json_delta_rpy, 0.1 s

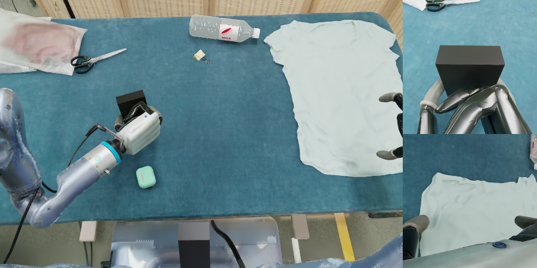R 311 -396 194, 46 39 -80, 87 -3 49, 100, tips -6 72 141, -10 160 142, -27 84 109, -35 83 78, -49 86 64. L 416 152 90, 66 23 -72, 34 -94 0, 65, tips 27 79 131, 43 135 145, 49 71 98, 49 79 70, 60 81 55. Camera 10 0 734, 47 -2 -88, -2 -100 1

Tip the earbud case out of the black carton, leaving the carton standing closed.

{"left": {"position": {"x": 2.2, "y": 0.7, "z": -1.8}, "rotation": {"roll": 0.6, "pitch": -1.5, "yaw": 0.0}, "grip": 0.51}}
